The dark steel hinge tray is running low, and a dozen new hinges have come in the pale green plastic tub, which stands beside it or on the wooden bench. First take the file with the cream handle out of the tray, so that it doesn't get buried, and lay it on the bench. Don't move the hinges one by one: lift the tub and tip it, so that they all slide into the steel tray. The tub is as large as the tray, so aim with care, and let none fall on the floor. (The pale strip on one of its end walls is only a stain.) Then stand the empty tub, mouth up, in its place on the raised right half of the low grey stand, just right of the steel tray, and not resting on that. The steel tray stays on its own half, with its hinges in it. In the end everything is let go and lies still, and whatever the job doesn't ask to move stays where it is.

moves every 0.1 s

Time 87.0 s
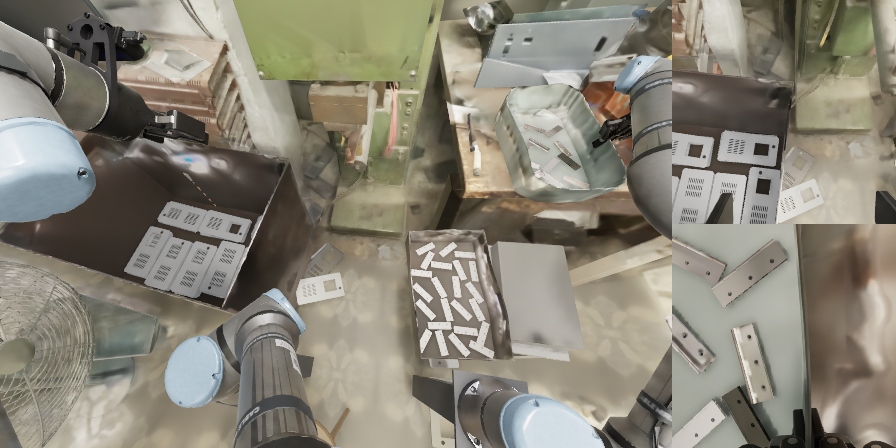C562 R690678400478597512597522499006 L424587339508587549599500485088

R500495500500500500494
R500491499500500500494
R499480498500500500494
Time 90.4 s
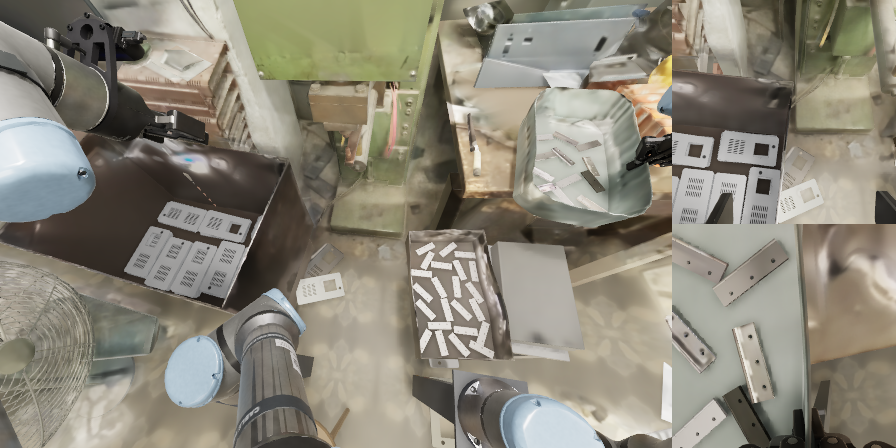C562 R681657361484597517593520470006 L424587339508587549599500485088

R470498389500527497494
R469501390500528497494
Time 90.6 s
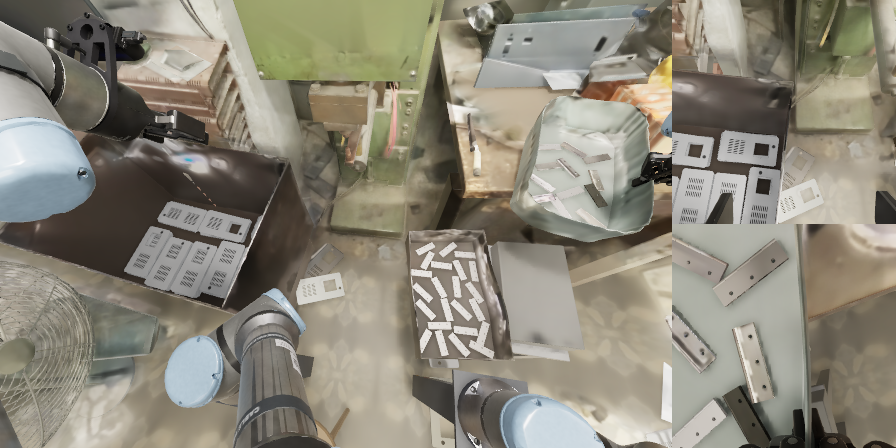C562 R677657345488597519589519458006 L424587339508587549599500485088

R469503390500528497494
R468507391500529498494
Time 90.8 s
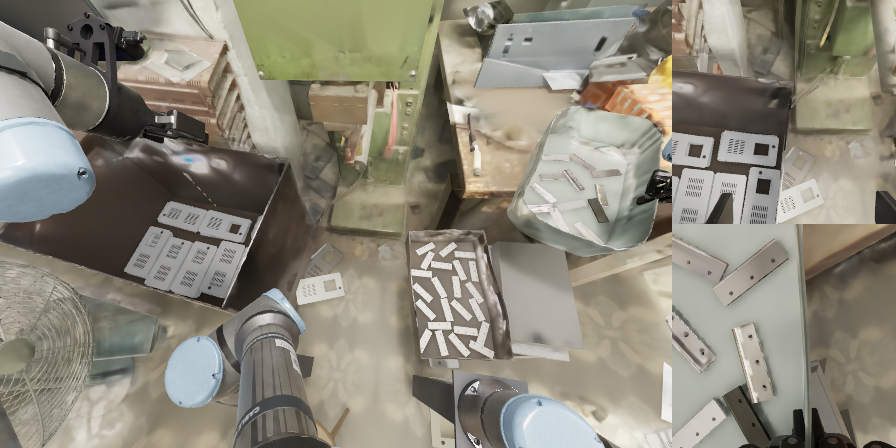C562 R673657331491598520583518448006 L424587339508587549599500485088

R468511391500530498494
R467516392500531497494
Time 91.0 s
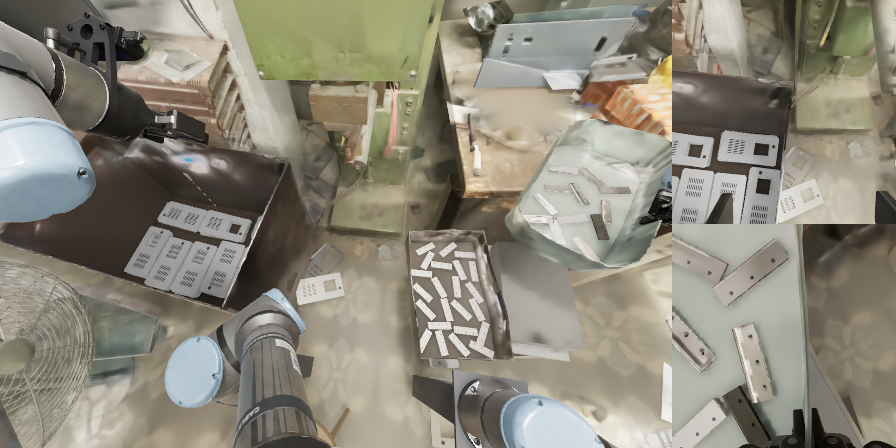C562 R669658318495598521576517438006 L424587339508587549599500485088

R467521393500532497494
R467528398500533497494
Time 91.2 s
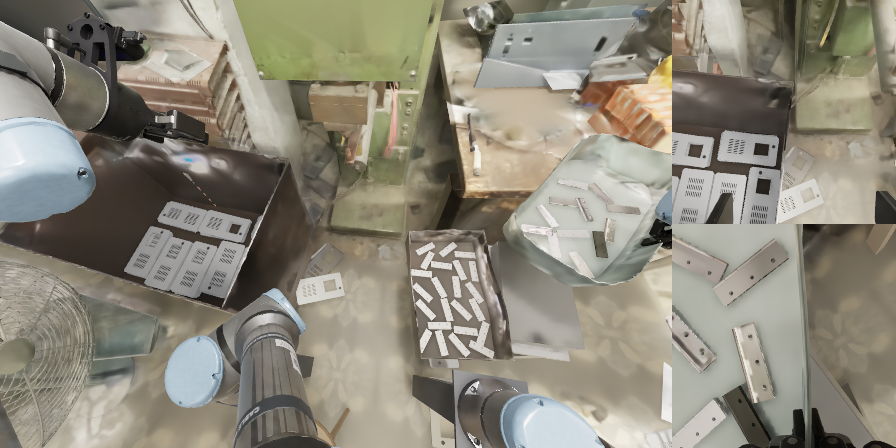C562 R665660305498598521568517428006 L424587339508587549599500485088

R467534402500533497494
R470536416500530497494
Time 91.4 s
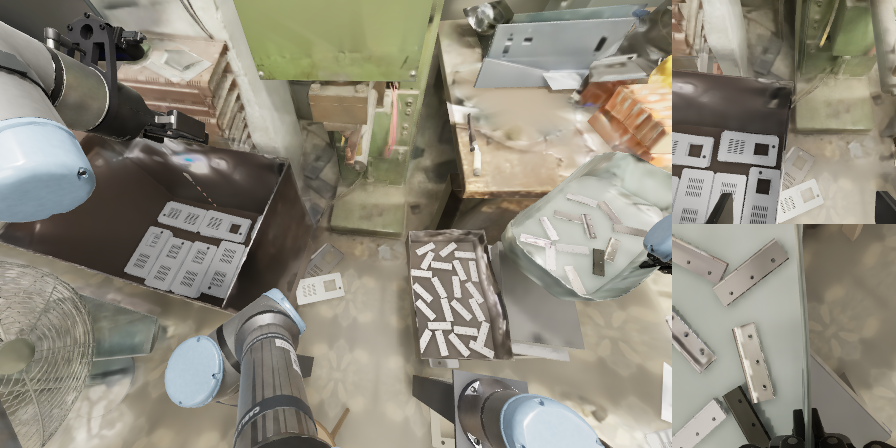C562 R662664293502598521557516419006 L424587339508587549599500485088

R474537428500527497494
R480531446500521498494
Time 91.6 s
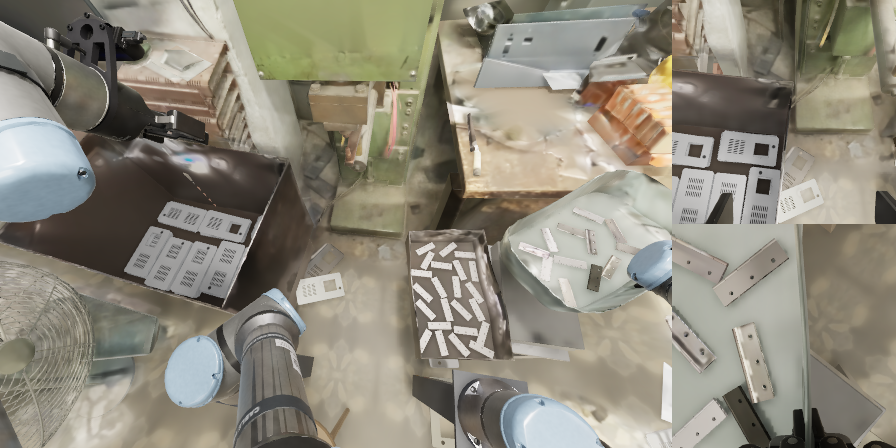C562 R658669284506598520548515413006 L424587339508587549599500485088

R485525461500516498494
R491517476500511499494
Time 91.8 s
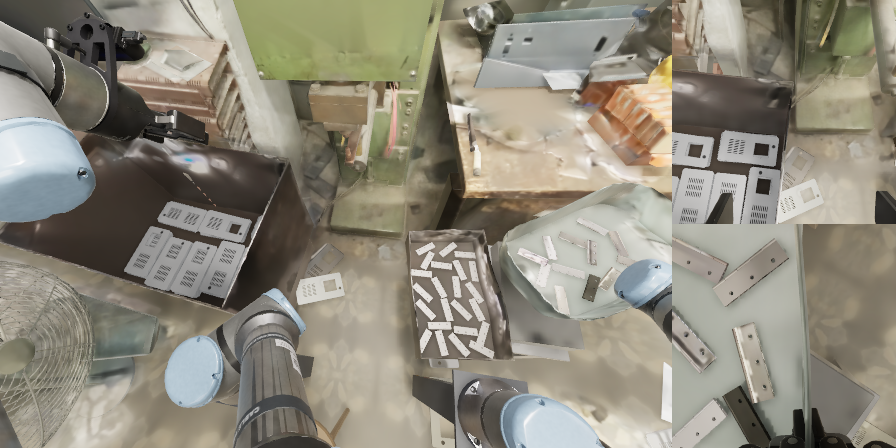C562 R656672279508598520541515410006 L424587339508587549599500485088

R495510486500507499494
R498505493500504499494
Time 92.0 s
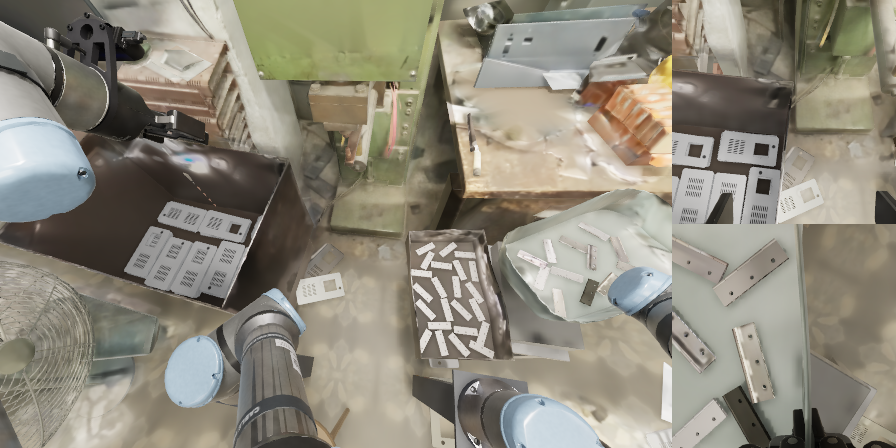C562 R655674277509598519538515409006 L424587339508587549599500485088

R500502496
R500501498
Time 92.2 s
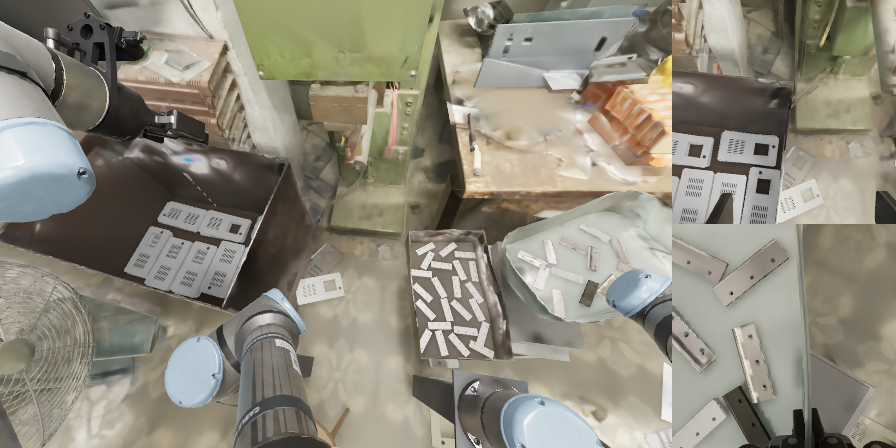C562 R655674276509598519537514408006 L424587339508587549599500485088

hold
hold
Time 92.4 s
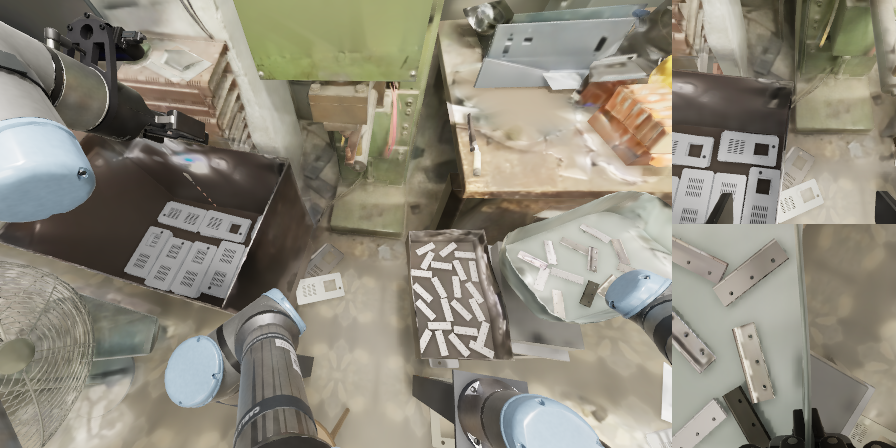C562 R655674276509598519537514408006 L424587339508587549599500485088

hold
hold
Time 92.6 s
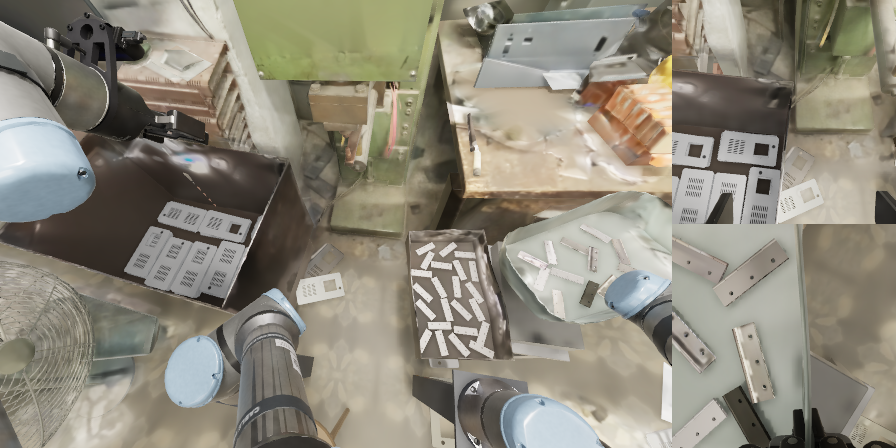C562 R655674276510598519537514408006 L424587339508587549599500485088

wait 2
R497496500499500499494
R495492499498501497494
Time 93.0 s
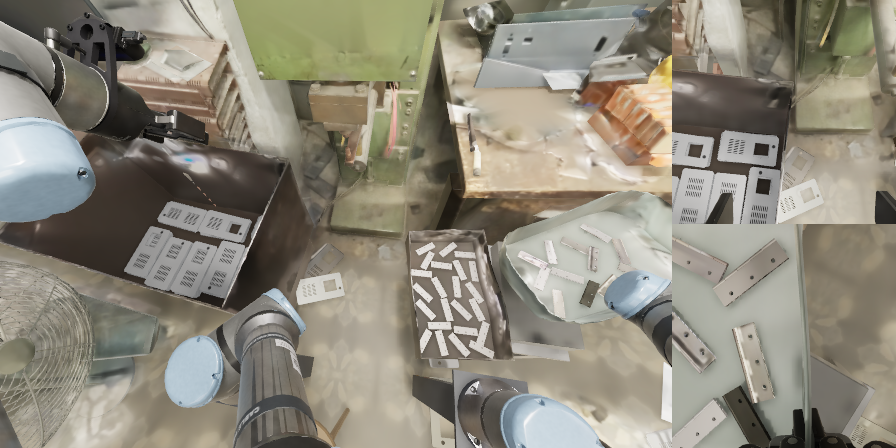C562 R655674276510598519537514408006 L424587339508587549599500485088

R487481497496502492494
R479472495494503487494
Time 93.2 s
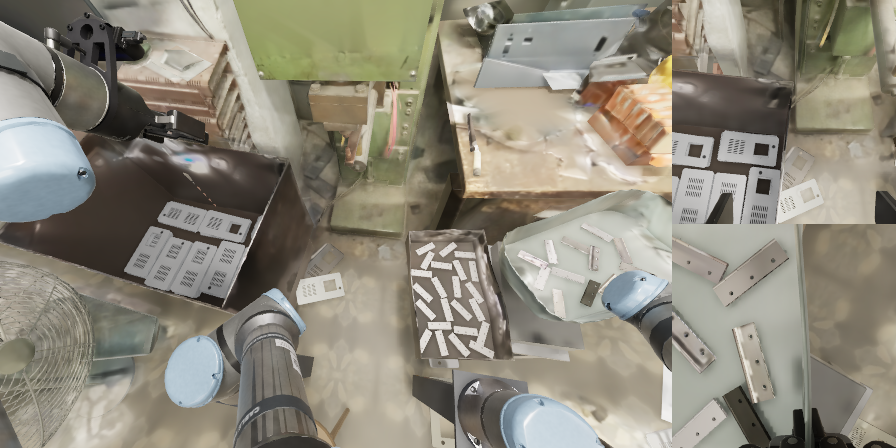C562 R654672276513598518537512408006 L424587339508587549599500485088

R466459494491505479494
R455448494489507473494
